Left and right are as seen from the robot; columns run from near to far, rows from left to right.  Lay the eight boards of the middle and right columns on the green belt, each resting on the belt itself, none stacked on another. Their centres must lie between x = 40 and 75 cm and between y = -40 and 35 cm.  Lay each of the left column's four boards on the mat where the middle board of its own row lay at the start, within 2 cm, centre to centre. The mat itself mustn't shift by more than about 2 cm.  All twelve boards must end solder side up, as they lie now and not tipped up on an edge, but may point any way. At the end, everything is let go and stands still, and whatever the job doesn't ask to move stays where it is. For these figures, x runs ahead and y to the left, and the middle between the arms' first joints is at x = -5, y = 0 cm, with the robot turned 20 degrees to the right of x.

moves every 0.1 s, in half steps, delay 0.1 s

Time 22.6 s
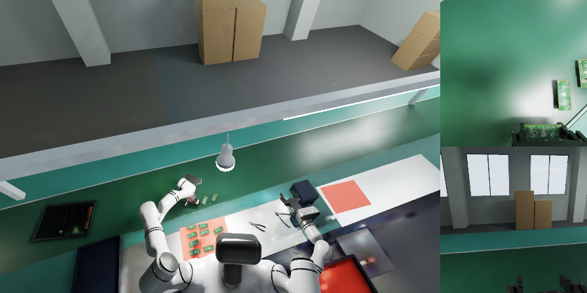C552 R601759375477528593597500524065e590749258 L466810378505599515594501465056e436716321

L510540497
L500524498
L500510502500502500514
L498506500498500500509
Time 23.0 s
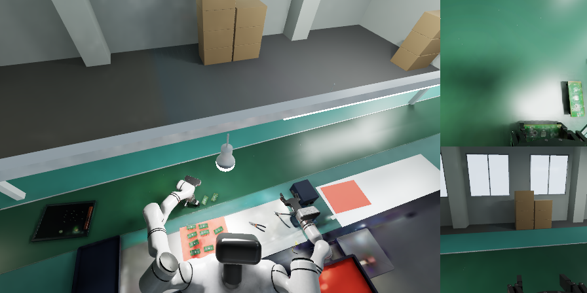C552 R601759375477528593597500524065e590749258 L466815378505599515593500464059e438718321

L500502500500500500507
hold
hold
hold
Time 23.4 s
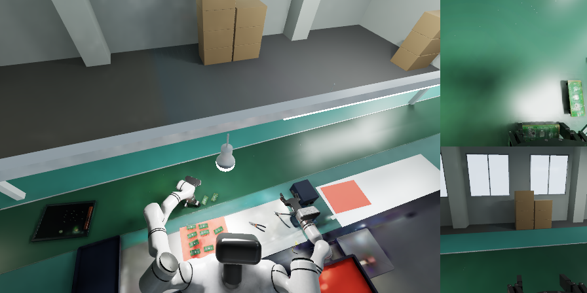C552 R601759375477528593597500524065e590749258 L467815378506599515593500464063e438718321

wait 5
L500492502
L498484502
L500474502
L502468500
